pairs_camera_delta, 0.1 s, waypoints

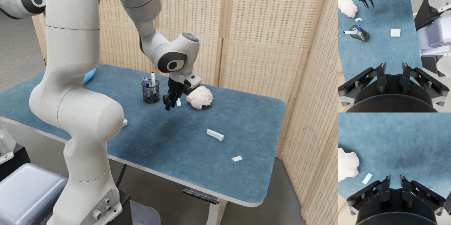R 7 -32 1160, -21 72 66, -59 44 -67, 29. L -399 -221 1125, 20 85 48, -59 50 -63, 50. Camera 691, 0 -83 -55

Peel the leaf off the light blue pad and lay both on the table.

R: position x=+38 y=+9 z=-25 rotation rx=-0.2 ry=-0.8 rz=-0.1 grip=+33 | L: position x=+65 y=+3 z=+0 rotation rx=+0.4 ry=+1.2 rz=+1.8 grip=+1
